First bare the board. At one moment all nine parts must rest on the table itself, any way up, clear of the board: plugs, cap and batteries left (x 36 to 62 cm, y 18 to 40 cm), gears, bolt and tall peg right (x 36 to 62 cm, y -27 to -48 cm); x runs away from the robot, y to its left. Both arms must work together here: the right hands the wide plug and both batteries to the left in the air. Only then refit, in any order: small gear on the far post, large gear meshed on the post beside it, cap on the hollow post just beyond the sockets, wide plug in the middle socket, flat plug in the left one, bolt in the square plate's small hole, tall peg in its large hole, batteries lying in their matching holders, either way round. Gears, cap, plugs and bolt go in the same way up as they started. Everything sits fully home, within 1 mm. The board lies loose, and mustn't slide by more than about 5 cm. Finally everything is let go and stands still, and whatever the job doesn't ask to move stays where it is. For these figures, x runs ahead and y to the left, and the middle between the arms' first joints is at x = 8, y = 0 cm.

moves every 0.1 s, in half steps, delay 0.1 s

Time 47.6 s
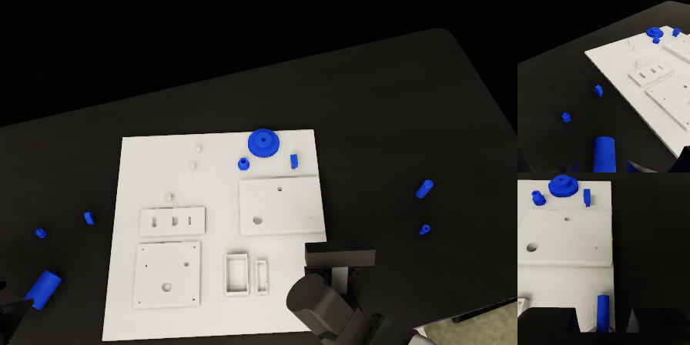C564 R527690294496565576600499506012 L405675285540547579589502454054

R500414500 L549434505499518497485
R489396502502490501490 L602454506496536494500
R487402500499480497490 L646480507492552493506
R479442493494458492490 L677506503488564492500
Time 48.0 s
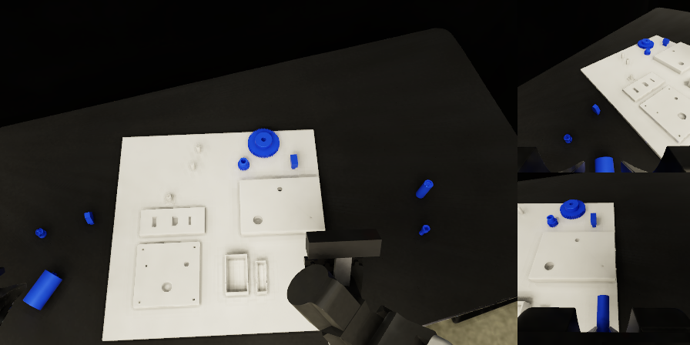C564 R523675296491561579600503508012 L414664289549545574582506443039

R468474489492438487490 L684514501487568493500
R448494490494416487490 L678514501489570494500
R427490496497402490490 L671516503489570496500
R409482504503392499490 L657526505487562495500
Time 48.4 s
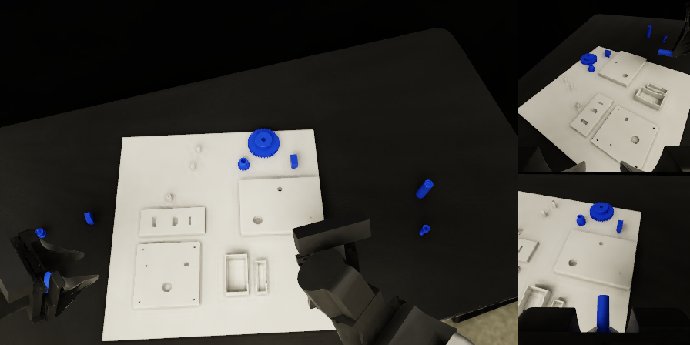C564 R520673295473566570593499538012 L444661293573546551554506416038

R397478508504388501490 L646532501484554497500
R393476509505384504490 L619536500484536497500
R392472506506382506490 L596536504486520497500
R395472503507382509490 L564536506488508498500
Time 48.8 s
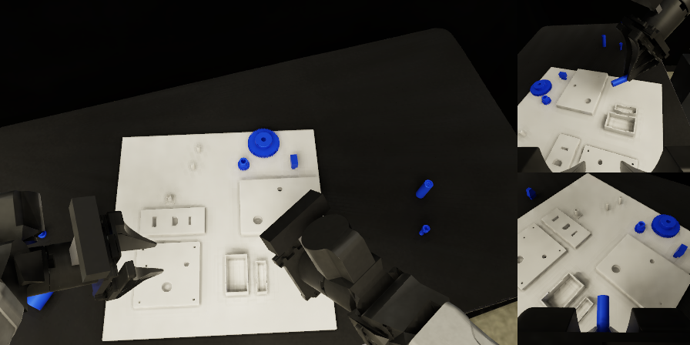C564 R507673298443568546563500578012 L466661294584546529531505405038

R399476498506382508490 L542536513490500499500
R408484489502384505490 L520538509487496500500
R420492480499388502490 L508542501487496500500
R438500472496400499490 L502544494487496502500
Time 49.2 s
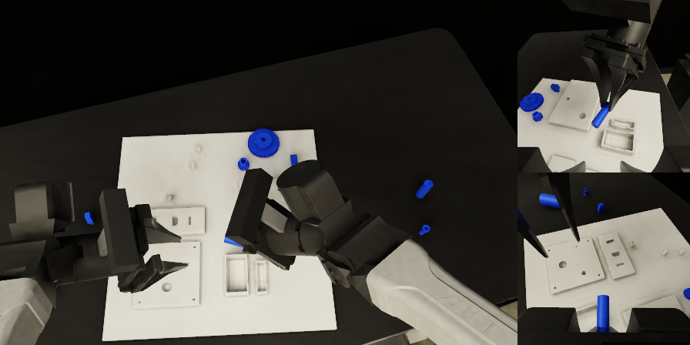C564 R493669302426565517520498598012 L471660296585545529530506405039

R453504464494412498490 L501546492487498502500
R474506461492434497490 L501546490485498501500
R486508461491450497490 L501546490485498501500
R498510463491468497490 L501542492487498502500
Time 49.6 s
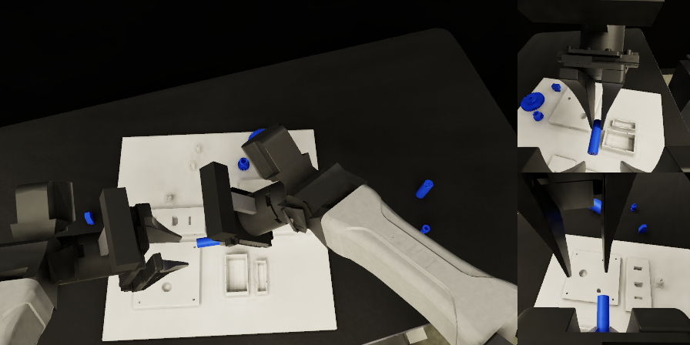C564 R484668302425564486479496598012 L471662296585545529530504405039

R501510468491480497490 L499532496490500503500
R503508473492488497490 L498518499494500504500
R498508480492492497490 L497506501
R497506484492494497490
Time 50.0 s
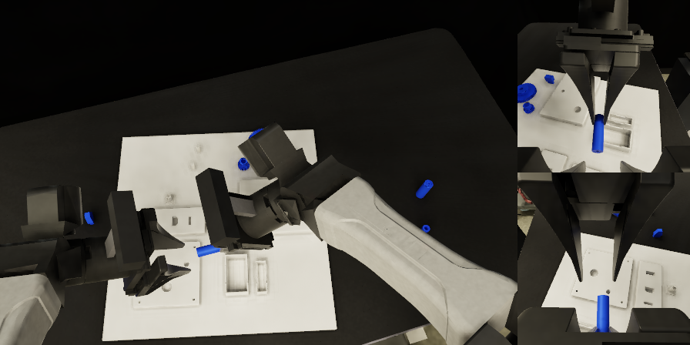C564 R484668300426564481473497596012 L471666295584547527531500405039

R497506484492494497490
R498506489494496498490
R498504493
hold
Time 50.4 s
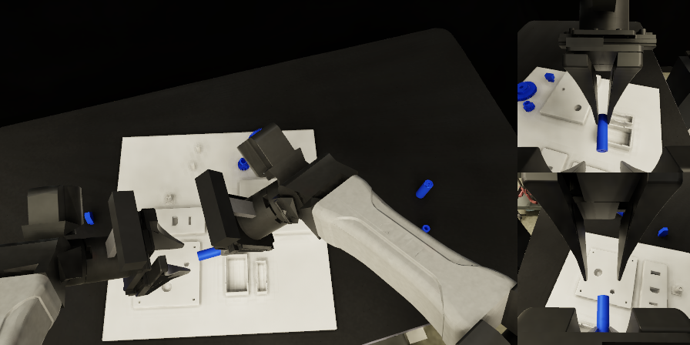C564 R484669299427565478471500596012 L471666295584548527531500405039

L500496500
hold
L500496500
L502496501
